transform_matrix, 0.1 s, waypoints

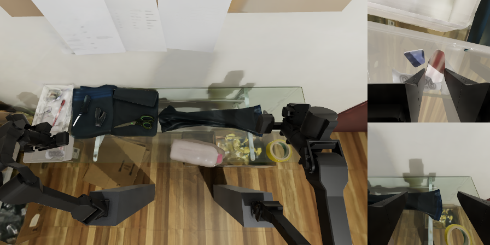R 350 -349 285, 77 1 -64, 0 -100 -1, 85. L 281 593 28, -3 -3 -100, 20 -98 3, 27. Camera 135 -37 861, 30 2 -95, 0 -100 -2
right matrix: 0.636 0.002 0.771 0.350 -0.006 -1.000 0.007 -0.349 0.771 -0.009 -0.636 0.285; gripper: 0.085
left matrix: 0.979 0.204 -0.027 0.281 0.203 -0.979 -0.033 0.593 -0.033 0.027 -0.999 0.028; gripper: 0.027

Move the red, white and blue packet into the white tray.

right matrix: 0.637 0.001 0.771 0.349 -0.006 -1.000 0.007 -0.349 0.771 -0.009 -0.637 0.285
left matrix: 0.978 0.207 -0.024 0.281 0.207 -0.978 -0.031 0.593 -0.030 0.025 -0.999 0.053; gripper: 0.000
